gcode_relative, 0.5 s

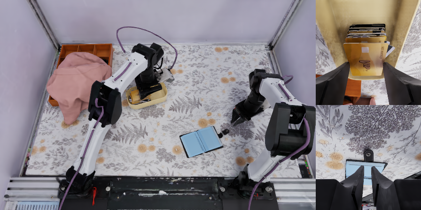R 260 -298 66, -6 7 -100, -87 -50 2, 13. L 413 99 62, 1 -3 -100, -95 -30 0, 53. Camera -173 8 964, 50 2 -87, 1 -100 -2

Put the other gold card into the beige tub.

T2 G91 G1 X-2.1 Y1.4 Z-7.1 A-0.1 B-0.1 C-0.1 S46.3
